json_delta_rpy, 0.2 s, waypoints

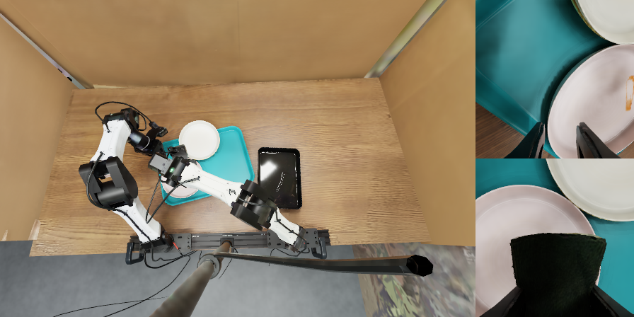R 272 159 110, 35 10 -93, 27 -96 -1, 40. L 350 275 90, -12 -35 -93, -35 -86 36, 20. Camera 23 -49 940, 33 0 -94, -3 -100 -2

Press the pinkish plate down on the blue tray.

{"right": {"position": {"x": 3.1, "y": 3.3, "z": -21.2}, "rotation": {"roll": -1.6, "pitch": 0.5, "yaw": -0.6}, "grip": 0.30}, "left": {"position": {"x": -3.6, "y": 11.6, "z": 2.1}, "rotation": {"roll": 2.4, "pitch": -0.4, "yaw": -6.5}, "grip": 0.22}}
